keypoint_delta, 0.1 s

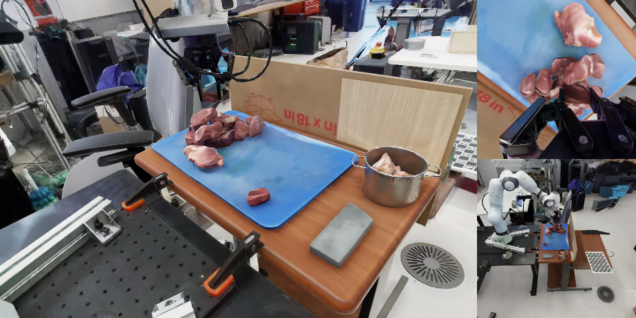R -92 228 648, 0 100 -3, -100 0 8, 39. Camera 358, -6 54 84, 99 11 0

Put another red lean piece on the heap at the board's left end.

R485515510462501511540501501
